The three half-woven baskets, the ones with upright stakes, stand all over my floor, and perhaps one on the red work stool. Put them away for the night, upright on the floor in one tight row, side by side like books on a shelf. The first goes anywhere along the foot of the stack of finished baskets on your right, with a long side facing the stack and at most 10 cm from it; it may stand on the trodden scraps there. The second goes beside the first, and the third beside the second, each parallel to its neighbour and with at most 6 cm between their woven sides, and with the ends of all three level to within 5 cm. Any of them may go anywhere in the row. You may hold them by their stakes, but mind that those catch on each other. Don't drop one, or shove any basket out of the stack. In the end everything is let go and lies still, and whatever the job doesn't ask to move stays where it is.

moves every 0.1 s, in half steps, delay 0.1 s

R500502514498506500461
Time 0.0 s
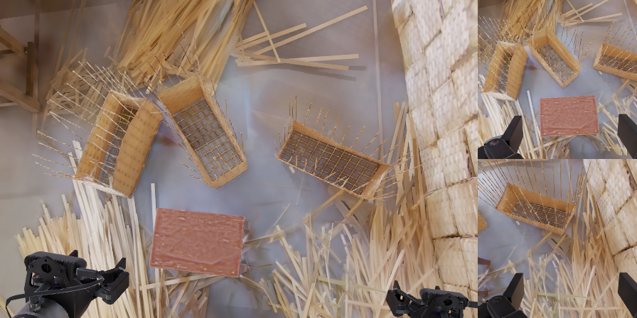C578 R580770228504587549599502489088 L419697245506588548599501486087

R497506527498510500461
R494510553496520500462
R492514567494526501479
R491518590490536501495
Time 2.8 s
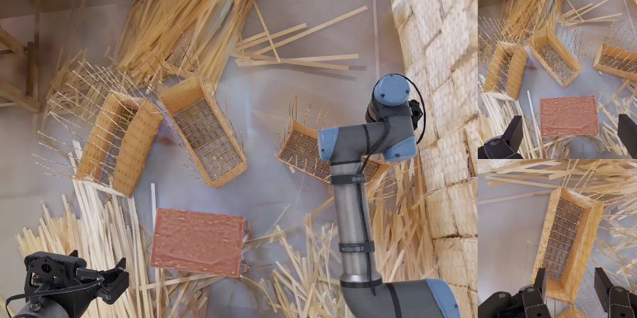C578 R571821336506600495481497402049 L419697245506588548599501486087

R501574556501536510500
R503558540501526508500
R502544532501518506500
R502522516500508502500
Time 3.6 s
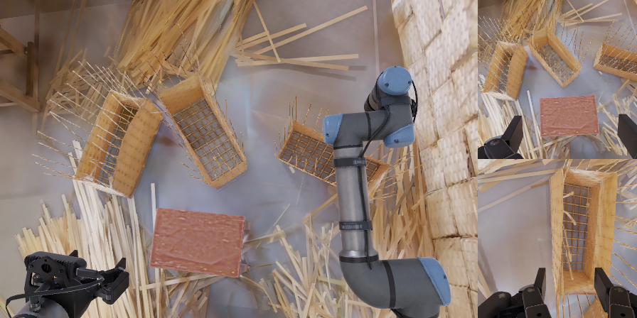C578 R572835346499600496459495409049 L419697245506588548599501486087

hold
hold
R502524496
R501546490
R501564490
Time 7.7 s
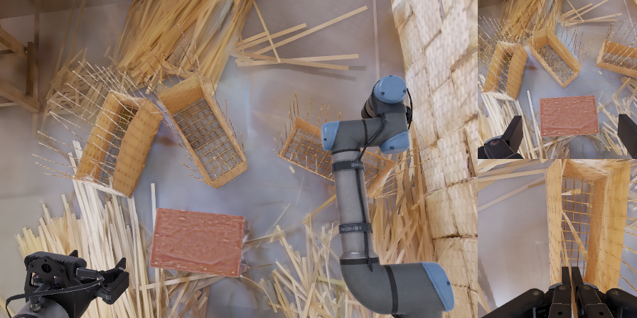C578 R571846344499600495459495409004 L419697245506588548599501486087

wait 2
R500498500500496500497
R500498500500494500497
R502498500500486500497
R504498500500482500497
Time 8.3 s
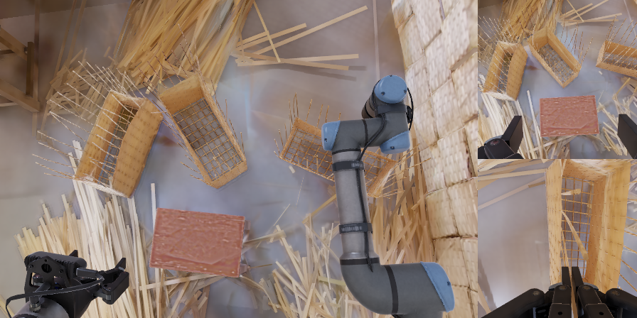C578 R572846344499600495461495408004 L419697245506588547599501486087

R506498497500472500497
R506500497500468500497
R507500495500462500497
R507500495500458500497
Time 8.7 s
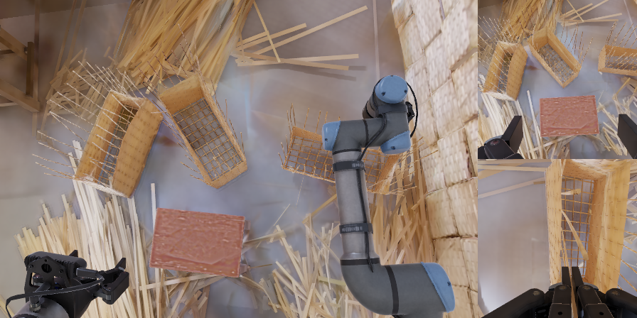C578 R572846344499600495478495403004 L419697245506588547599501486087

R507500495500456500497
R505502495500456502497
R503502496500456502497
R503502494500456500497
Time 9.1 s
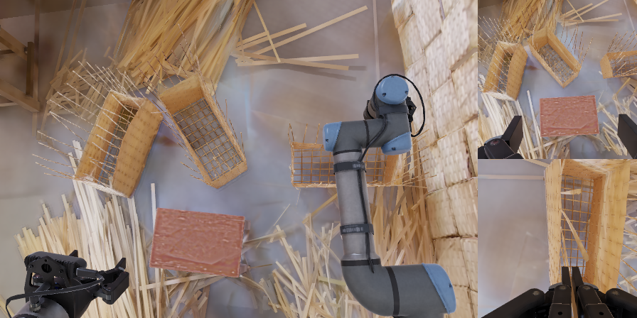C578 R573846343500600495505495400004 L419697245506588547599501486087

R502500496500456500497
R502500498500456500497
R500498500498454500497
R500498500498454500497
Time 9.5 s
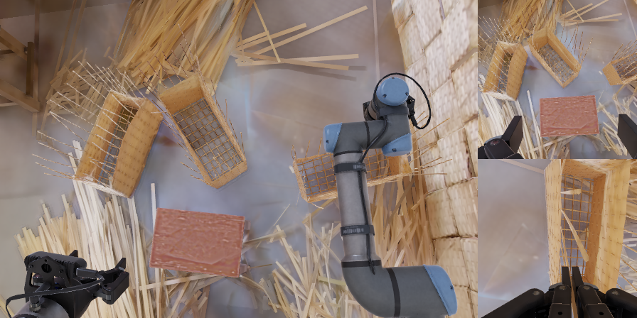C578 R574846342501600495532495405004 L419697245506588547599501486087

R500500502498456500497
R498506500498456500497
R498506502498456500497
R500506502500454500497
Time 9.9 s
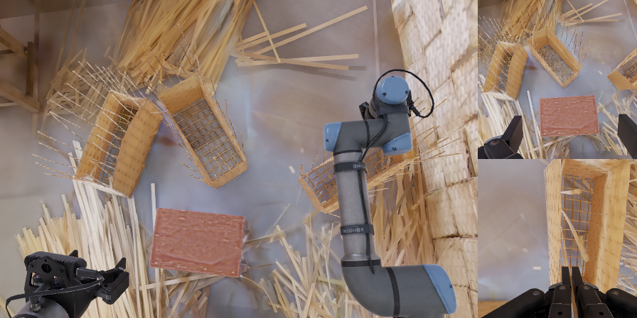C578 R575845342502600495557495418004 L419697245506588547599501486087

R502506502500456500497
R502506502498456500497
R504500503498456498497
R506502503498454500497
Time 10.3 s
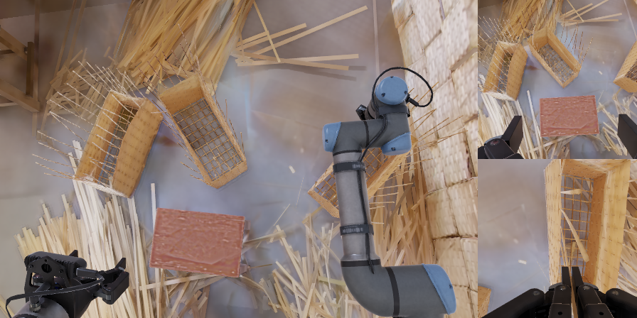C578 R575845343503600495577495437004 L419697245506588547599501486087

R510510501498454498497
R510512501498456500497
R518516500500456498497
R522518499498456500497
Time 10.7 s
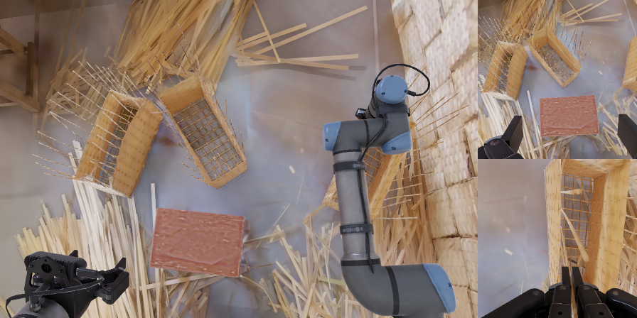C578 R577845343504600496592494461004 L419697245506588547599501486087

R530518498498454500497
R534512502498456500497
R538524499498460500497
R540522501500464498497
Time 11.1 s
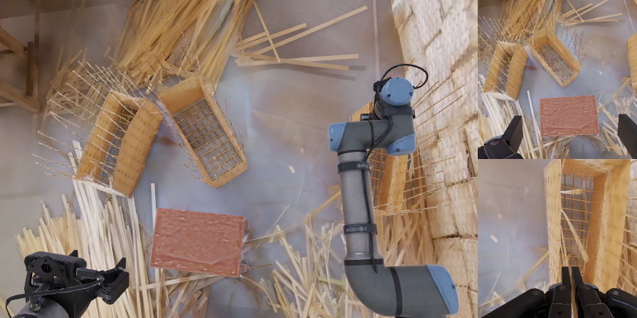C578 R582847343505600496599495488004 L419697245506588547599501486087

R540524499500470498497
R538522499500474498497
R530514500500482500497
R522512501498486500497
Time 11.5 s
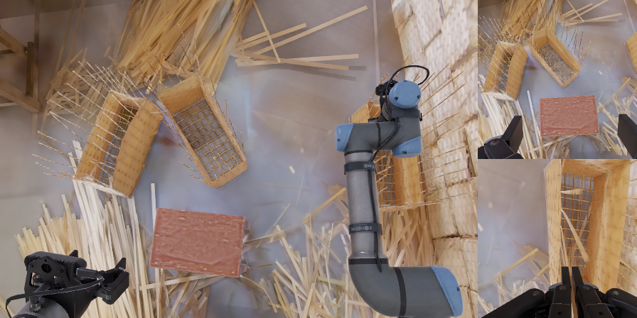C578 R589850343506600498600494507004 L419697245506588547599501486087

R512510501498494500497
R506508499
R502508498
R500506498
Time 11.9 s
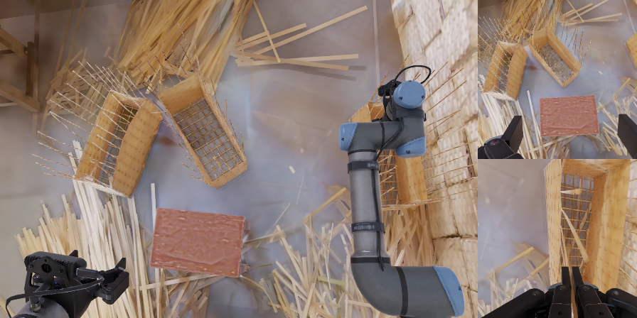C578 R591851343506600497599494511004 L419697245506588547599501486087

hold
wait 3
R504504502
R508508503500500498497
R513512505
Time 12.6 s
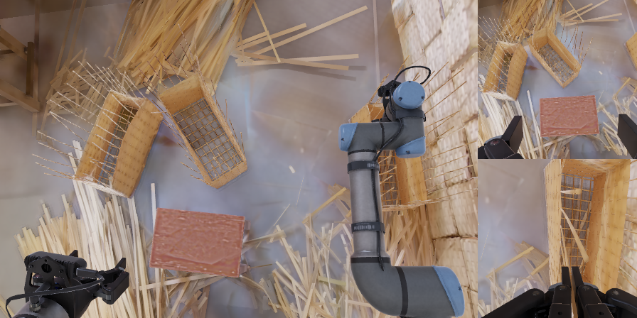C578 R591852343506600497599494511004 L419697245506588547599501486087

R514518502498500496497
R512520503
R512520501496500498497
R508520501
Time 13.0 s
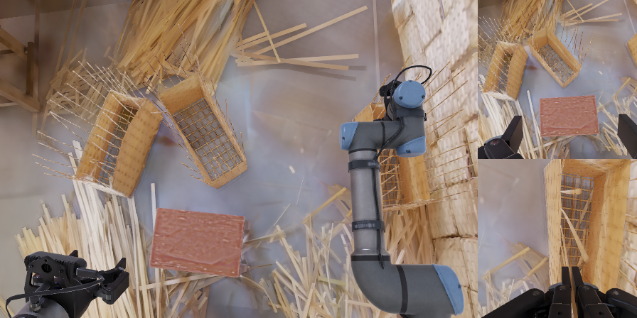C578 R593854344508600497599493511004 L419697245506588547599501486087

R506520499
R502520500
R502520498
R500516500
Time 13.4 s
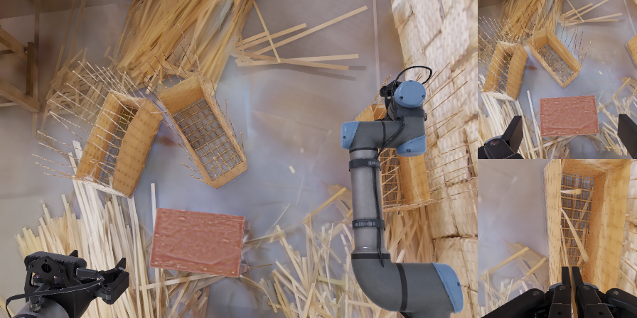C578 R594856344508600496599493511004 L419697245506588547599501486087

R500514498
R500508500
R500508498
R500506500
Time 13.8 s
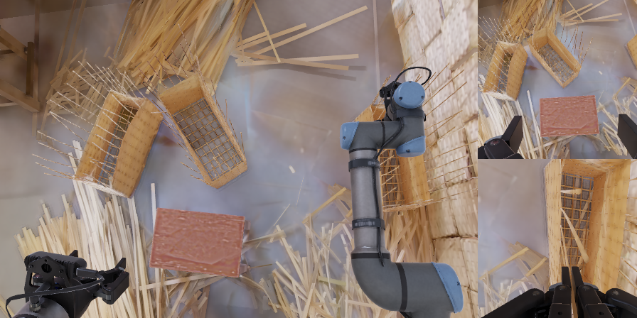C578 R594857344508600496599493511004 L419697245506588547599501486087

R500506500
hold
hold
hold
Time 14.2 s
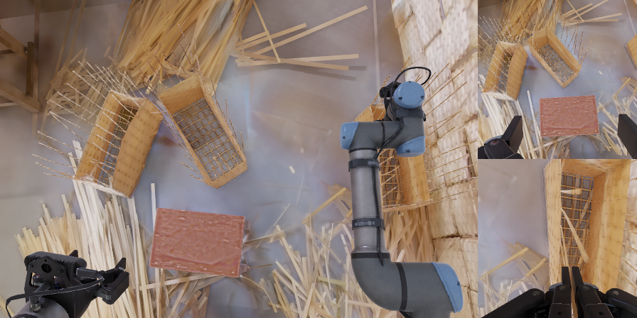C578 R594858344508600495599493511004 L419697245506588547599501486087

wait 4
R500500500500500500540
R500500500500500500540
R500498500500500500540
R500500500500500500530
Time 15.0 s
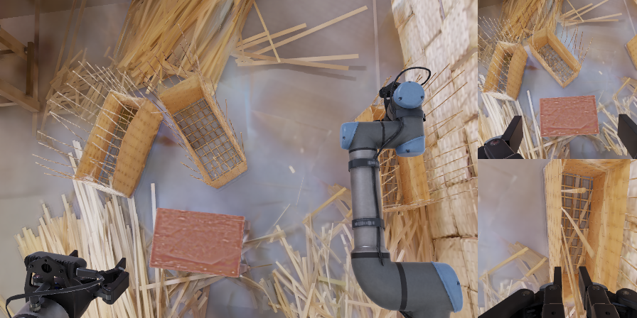C578 R594858344508600495599493511025 L419697245506588547599501486087

R500500500500500500518
R500500500500500500505
hold
hold
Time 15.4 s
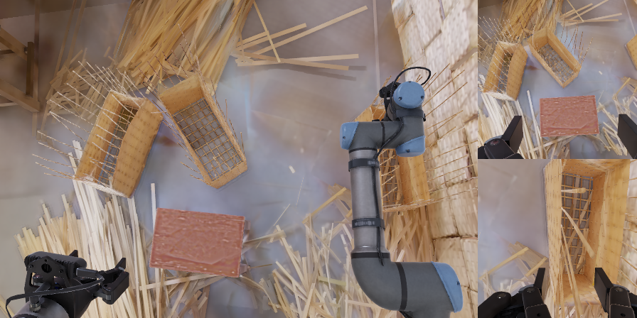C578 R594858344508600495599493511049 L419697245506588547599501486087

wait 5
R498480500
R496460502
R495422505504500500500
R491400507508500501500
R489392507516498500500
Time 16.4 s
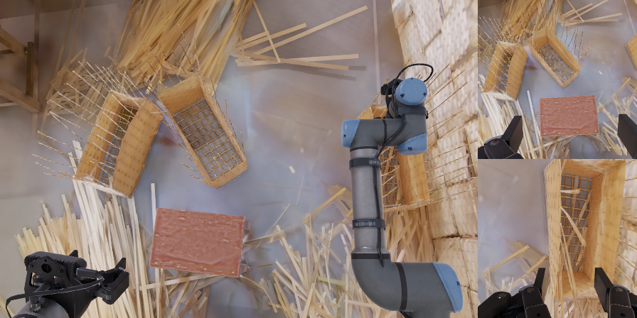C578 R594850344508600496599493511049 L419697245506588547599501486087

R489398507520498502500
R493436505516498500500
R496470502506500501500
R498494500
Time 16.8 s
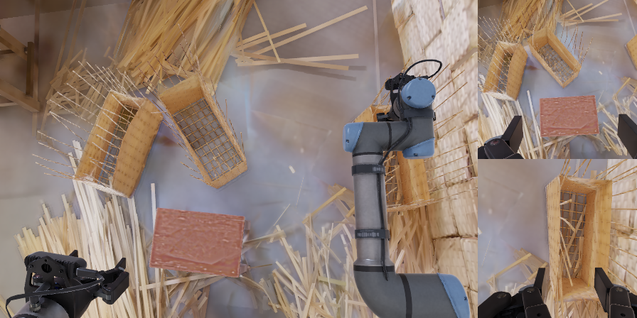C578 R593836345507600505599492511049 L419697245506588547599501486087

R498496500
hold
hold
hold
R501490488504500502500 L499512512500498500461
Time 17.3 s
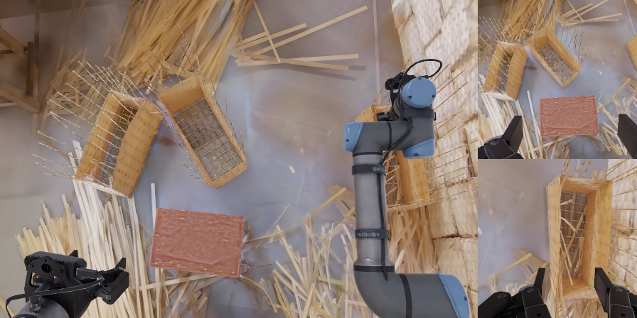C578 R592835345507600505599492511049 L419697245506588547599501486087

R501482474506500501500 L497524523500496500461
R503462445510500503500 L493546545498492500463
R505448429514500502500 L491558558498488500480
R507434406519498504500 L489578578496484500500
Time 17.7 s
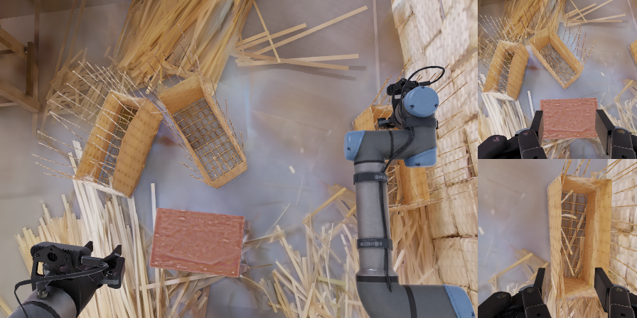C578 R592832339506599509599493511049 L418703250504588547599501489050

R508426396521498504500 L488588586496484500500
R509422390521498506500 L485596592496482500500
R509422390521500506500 L487594592496482500500
R509424390521498506500 L487594592496482500500
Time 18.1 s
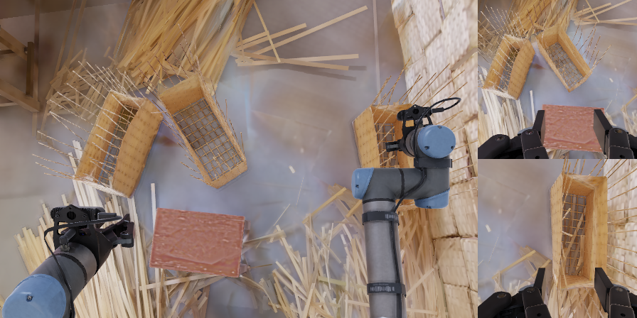C578 R594820321503598521599494511049 L416718265499589545600501499048

R509424390521498506500 L487594592496484500500
R509426390521498506500 L485596592496482498500
R507424390521500506500 L485596592496482498500
R507424390523500503500 L485594592496482498500
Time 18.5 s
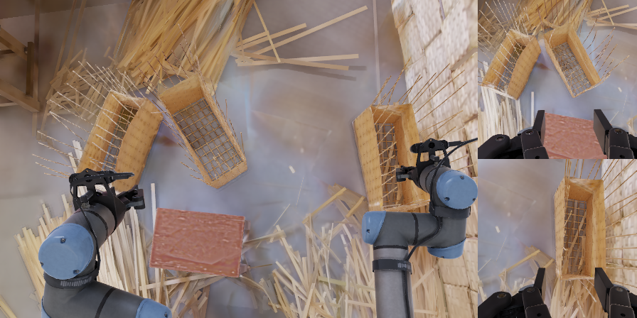C578 R595807301499594534599497511049 L414735282495590543600501510048

R507424390523500503500 L487594592496484500500
R509426390521498506500 L487594592496482500500
R509426388521498506500 L487596592496482500500
R509426388521498506500 L487596592496482498500
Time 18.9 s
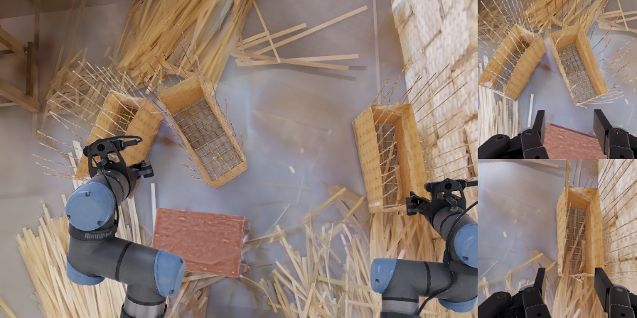C578 R596793281497589546599498511049 L412752299491591540598501520048

R507426388521500504500 L487596592496482498500
R506434401519500504500 L485594592496482498500
R505440411517500504500 L485594592496482500500
R506456433515498504500 L485594594496482500500
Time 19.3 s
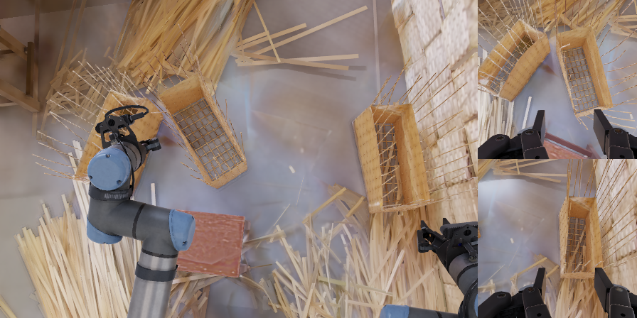C578 R597781262494582557599499512049 L410769315487592536595501531048

R506464449510498503500 L487594592496482498500
R503484473 L487594592498482498500
R501492488 L487594592498482498500
L488586586498484498500
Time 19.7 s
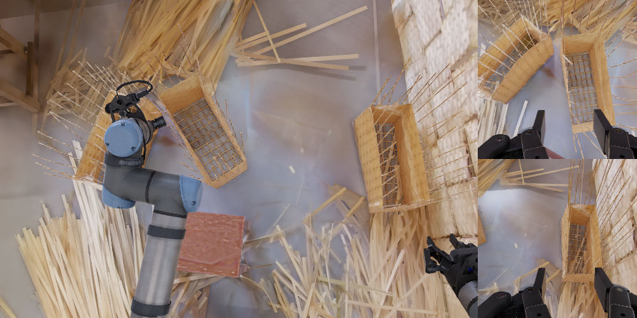C578 R598775254492579561599500512049 L408786332484593532591501541048

L487576576496486498500
L491558556498490498500
L493544543498492500500
L496522521
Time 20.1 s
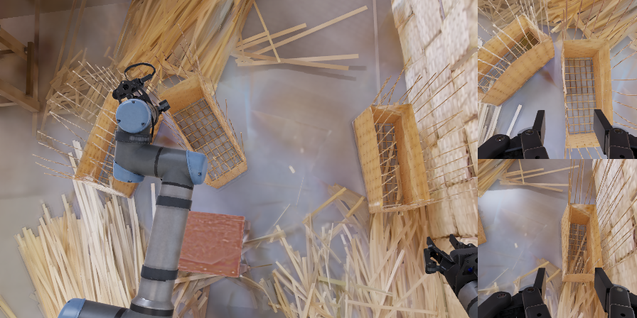C578 R598775254492579561599500512049 L406799345483594529587501549048

L497510510
hold
hold
hold
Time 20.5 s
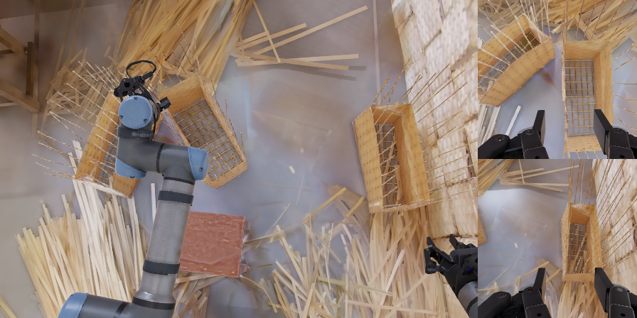C578 R598775254492579561599500512049 L406801347482594529587502550048

L493520509
L490540515
L484564520
L486570520
L486570520
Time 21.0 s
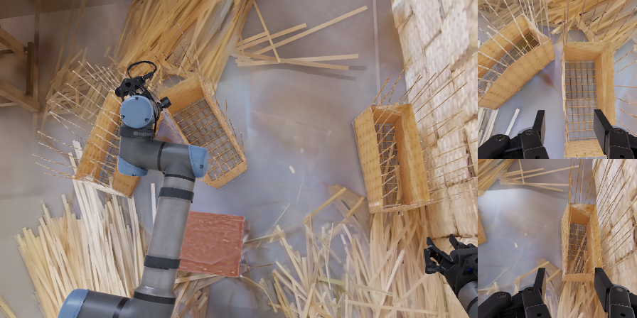C578 R598775254492579561599500512049 L404808349482594529587501550048

L488566520
L490556515
L492548513
L493534509
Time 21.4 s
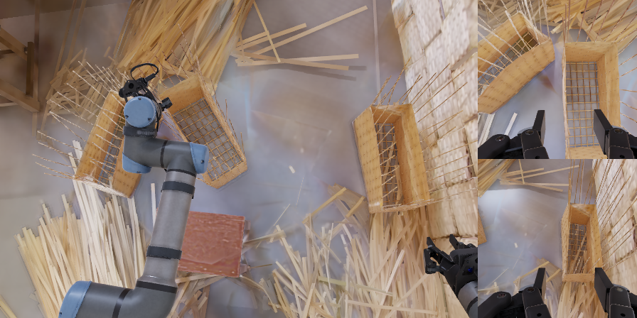C578 R598775254492579561599500512049 L402819353482594529587502550048

L495526507
L496514502500500498460
L498508500500500498460
L500504500500500500460
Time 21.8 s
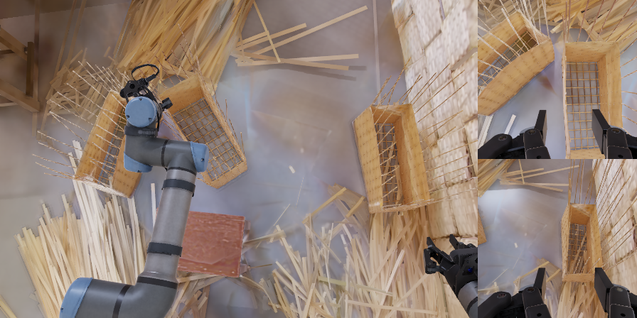C578 R598775254492579561599500512049 L401823354482594529587501550037

L500504500500500500472
L500502500500500500488
L502502500500502500495
hold
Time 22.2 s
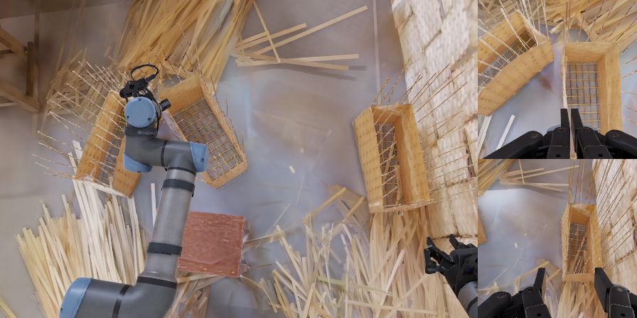C578 R598775254492579561599500512049 L401823354482594529587501550004

hold
hold
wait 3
L500492498
L500482498
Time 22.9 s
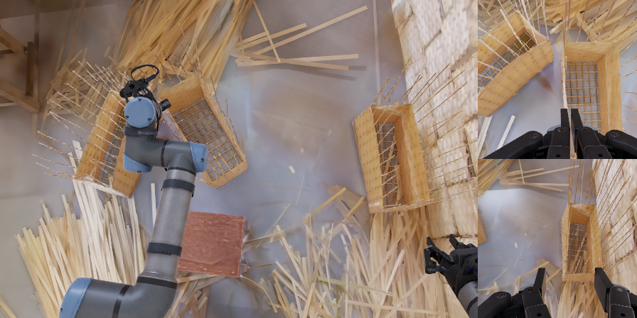C578 R598775254492579561599500512049 L401823354482594530587501549004

L500466498
L500450500
L500438500
L500432500
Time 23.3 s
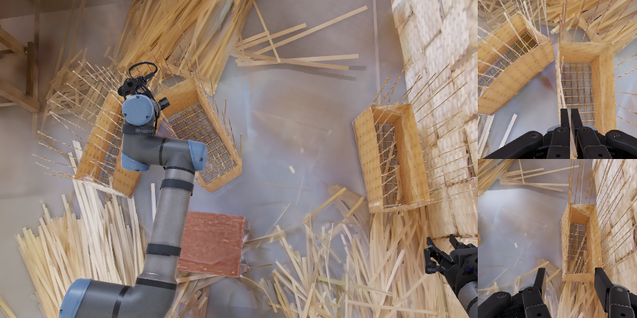C578 R598775254492579561599500512049 L401818354482594529587501549004

L500452502
L500474502
L500494500
L500494500
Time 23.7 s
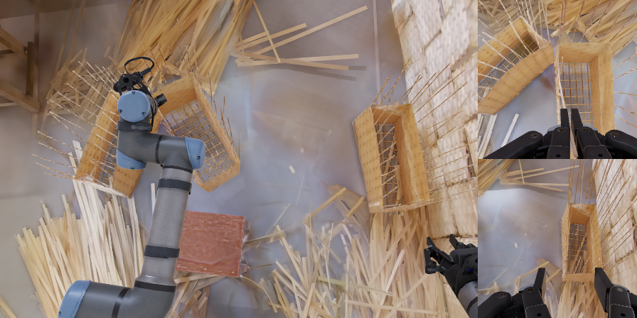C578 R598775254492579561599500512049 L401811354482594529587501549004

L500494500
L500496500
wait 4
L510500499
L520500498
L542500495
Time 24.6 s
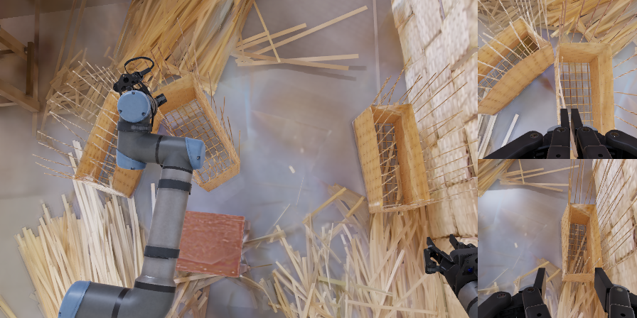C578 R598775254492579561599500512049 L402811354482594529587501549004

L554500493500502498496
L575498489
L587498487500504498496
L609496483500506500496
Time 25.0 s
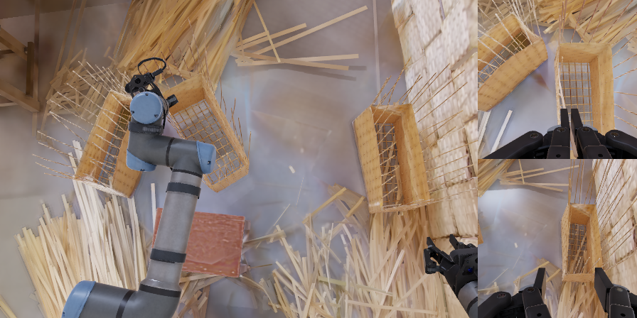C578 R598775254492579561599500512049 L412810352483594530588500548004

L616498480500506500496
L624496475502506498496
L622496473502506498496
L622494473502506498496
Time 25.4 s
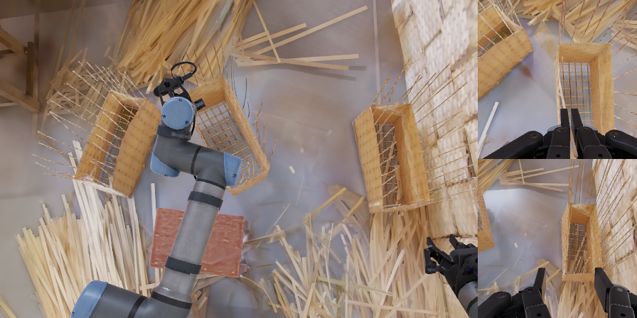C578 R598775254492579561599500512049 L433810349485594531589500545004

L622494473500506500496
L622496473500508498496
L622498473500508498496
L622498475500510498496
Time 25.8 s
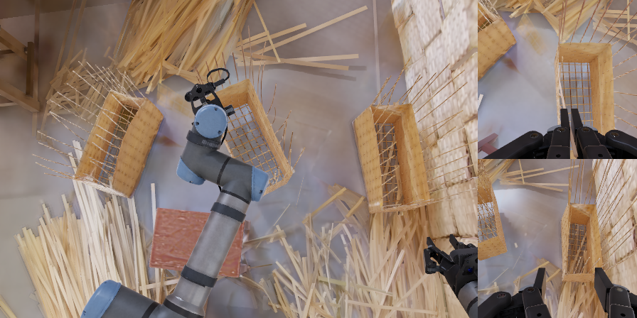C578 R598775254492579561599500512049 L455809344487594532591499541004

L624498475500510498496
L622500477500512500496
L624506477500512498496
L624508477500512498496
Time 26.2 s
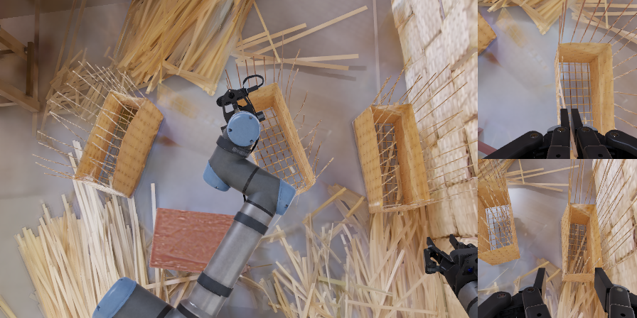C578 R598775254492579561599500512049 L477808339490594533594497535004

L624508477500512498496
L624510477500514498496
L624514475500516498496
L622518475502516498496
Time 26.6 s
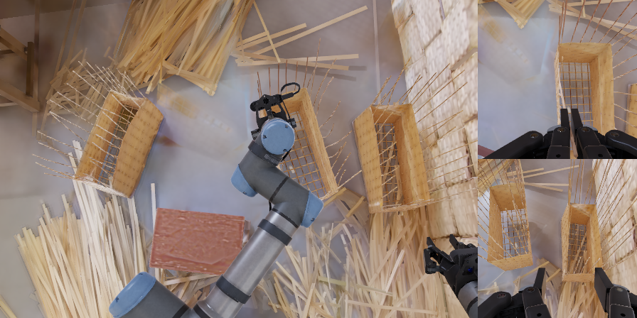C578 R598775254492579561599500512049 L499809335494594534596496527004

L624522473502516498496
L612526474500514500496
L600528476500512500496
L580528478500510500496
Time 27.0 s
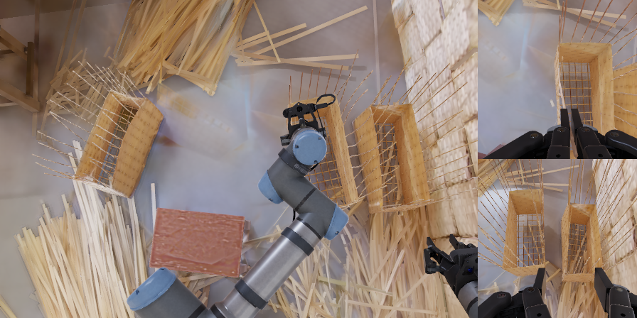C578 R598775254492579561599500512049 L520812330499594535598495517004

L566526480500508498496
L547520486
L537518489498504500496
L518510496
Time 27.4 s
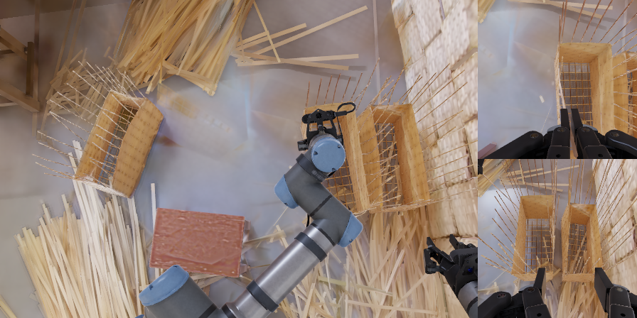C578 R598775254492579561599500512049 L531815327501594535599494513004

L508508497
L500504500
L500504500
hold
hold
